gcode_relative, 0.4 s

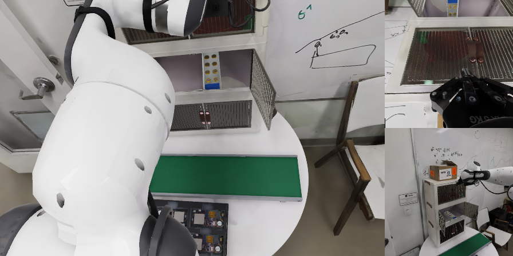R 821 -32 764, 72 10 -69, -13 99 1, 0. Camera 166 -185 1166, 50 20 -84, 14 -98 -15

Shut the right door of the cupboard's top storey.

G91 G1 X-1.9 Y-0.4 Z-0.2 A-0.1 B0.2 C0.2 S0.0
